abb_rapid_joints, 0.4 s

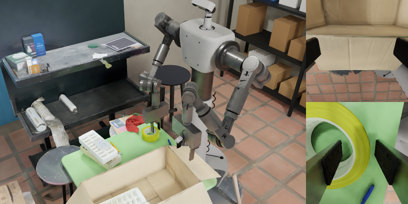R joints 135 -108 -126 -74 16 119 134, 345 -16 41, -1 0 -100, -100 0 1, 42. L joints -133 -76 115 -113 -45 141 -47, 472 419 251, -1 0 -100, -3 -100 0, 94. Camera 1255 1299 1341, -46 -68 -56, -83 56 0
T_ROB_R: MoveAbsJ [135.0,-107.5,-125.5,-73.8,16.0,119.2,134.5], vmax, fine, tool0;
T_ROB_R: g_MoveTo 41.7;
T_ROB_L: MoveAbsJ [-132.7,-76.3,115.3,-112.8,-45.3,141.0,-46.9], vmax, fine, tool0;
T_ROB_L: g_MoveTo 94.0;

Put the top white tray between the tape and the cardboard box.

T_ROB_R: MoveAbsJ [148.0,-105.0,-127.3,-68.5,24.2,116.7,113.2], vmax, fine, tool0;
T_ROB_R: g_MoveTo 35.6;
